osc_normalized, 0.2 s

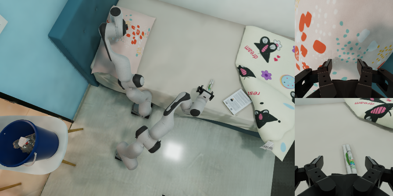R 482 473 319, 25 84 -48, 95 -30 -3, 85. L -354 680 481, -14 23 -96, -87 -50 0, 51. Camera 151 -154 1742, -9 27 -96, 95 31 0

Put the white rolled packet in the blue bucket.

[0.024, 0.004, -0.035, 0.005, -0.002, -0.038, -1.00, 0.000, 0.000, 0.000, 0.000, 0.000, 0.000, -0.20]
